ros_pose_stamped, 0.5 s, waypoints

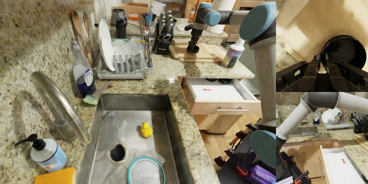R 746 -327 235, 0 -1 -100, 17 -99 1, 8. Camera 212 617 678, 57 -46 -68, -60 -80 4
pose: {position: {x: 0.7455, y: -0.3271, z: 0.2352}, orientation: {x: 0.997, y: 0.083, z: 0.002, w: 0.005}}
gripper: {position: 0.0084}

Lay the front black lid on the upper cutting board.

pose: {position: {x: 0.7443, y: -0.3271, z: 0.2272}, orientation: {x: 0.997, y: 0.083, z: -0.001, w: 0.003}}
gripper: {position: 0.0000}
